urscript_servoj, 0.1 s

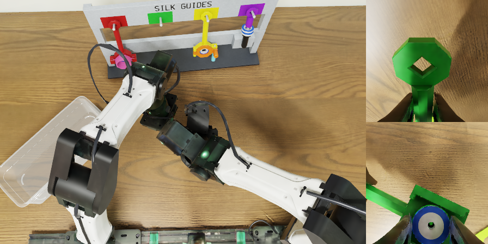R joints 54 94 61 -32 28 46, 283 -1 110, 58 0 -82, 1 -100 0, 33. L joints -23 111 84 -62 13 -89, 319 75 84, -8 -19 -98, 91 -41 0, 14. Camera 43 39 904, 32 -1 -95, -2 -100 0
servoj([0.9401, 1.6478, 1.0579, -0.5669, 0.4870, 0.7997]) # right
rq_move(167) # right
servoj([-0.4095, 1.9324, 1.4574, -1.0808, 0.2242, -1.5451]) # left
rq_move(218) # left

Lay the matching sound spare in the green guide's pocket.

servoj([0.9407, 1.6518, 1.0574, -0.5685, 0.4836, 0.7956]) # right
rq_move(255) # right
rq_move(255) # left
